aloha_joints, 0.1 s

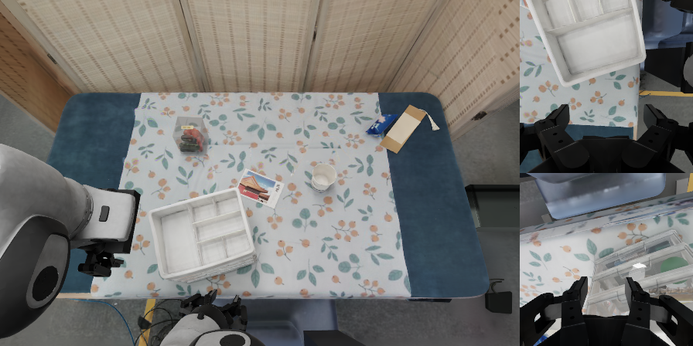R joints 72 -18 -6 -158 -36 135 -119, 210 67 192, 36 -14 -92, 24 97 -5, 44. L joints 0 -41 -1 -154 1 113 46, 327 253 319, 0 3 -100, -100 2 0, 85. Camera 230 -19 864, 38 0 -92, -1 -100 -1
[0.002, -0.721, -0.014, -2.689, 0.019, 1.965, 0.798, 1.00, 1.257, -0.312, -0.105, -2.750, -0.625, 2.348, -2.071, 0.51]

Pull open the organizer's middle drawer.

[0.002, -0.721, -0.014, -2.689, 0.019, 1.965, 0.798, 1.00, 1.283, -0.157, -0.128, -2.675, -0.712, 2.431, -2.377, 0.52]
